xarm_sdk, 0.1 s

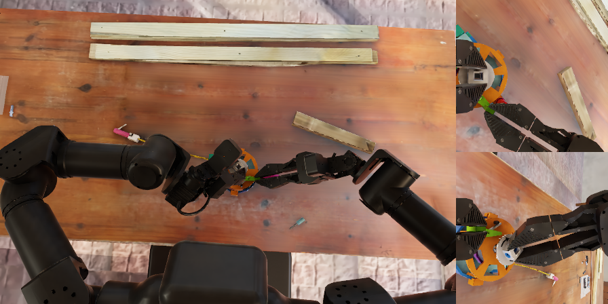R 309 -102 95, -15 82 -55, 98 19 0, 8. L 329 -33 120, 36 -36 -86, -71 -70 0, 20. Camera 141 -22 1122, 22 2 -97, 7 -100 0
right.set_servo_cartesian([308.9, -102.1, 95.2, 179.8, -56.4, 100.9])
right.set_gripper_position(59)
left.set_servo_cartesian([328.6, -32.9, 120.0, -179.8, -30.4, -45.7])
left.set_gripper_position(161)

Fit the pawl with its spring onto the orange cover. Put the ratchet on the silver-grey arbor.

right.set_servo_cartesian([309.1, -101.9, 95.2, 179.8, -56.4, 100.9])
right.set_gripper_position(0)
left.set_servo_cartesian([329.4, -32.9, 117.1, -179.8, -30.4, -45.4])
left.set_gripper_position(0)
